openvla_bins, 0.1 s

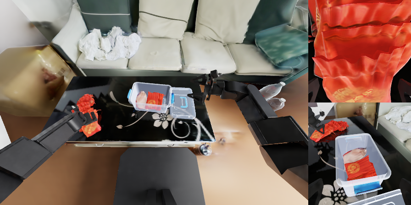R 195 -78 514, -90 -12 41, 33 -82 48, 99. L -453 136 663, -23 31 92, 83 -44 35, 98. Base. Camera 696, -1 -50 -86

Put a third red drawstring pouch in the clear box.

128 128 128 128 128 128 253 127 129 130 128 128 128 254 128 128 128
